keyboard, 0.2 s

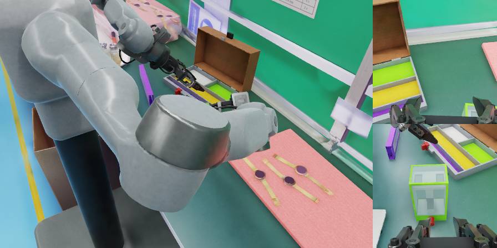R 100 637 723, -17 67 73, 97 0 23, 35. L 44 598 901, 68 70 22, 33 -2 -94, 78. Camera 793, 0 66 76, 100 0 0

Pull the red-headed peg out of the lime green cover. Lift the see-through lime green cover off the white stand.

R> a5 f45 w18 i2 e1 l1 x1 L> a18 f16 s43 i1 e3 l1
